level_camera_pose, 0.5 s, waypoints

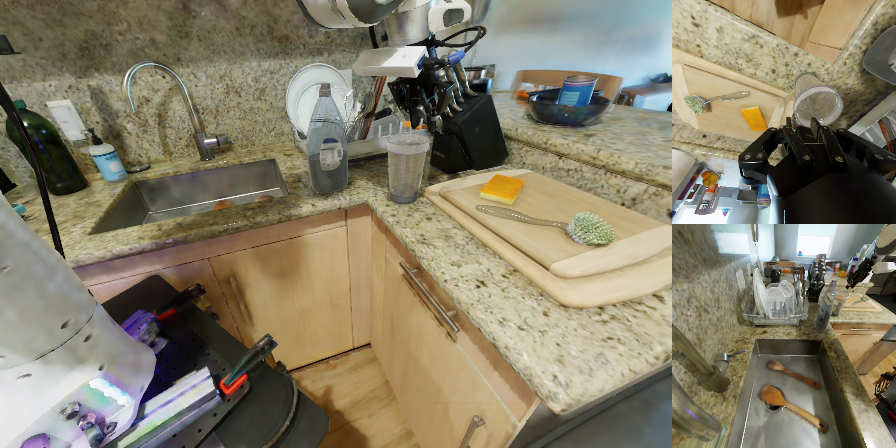R 179 160 617, 26 94 21, -62 -1 78, 40. Camera 516, -4 55 84, 100 7 0
R545540404526594521438499578040

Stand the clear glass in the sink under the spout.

R542540401524595519440500580040
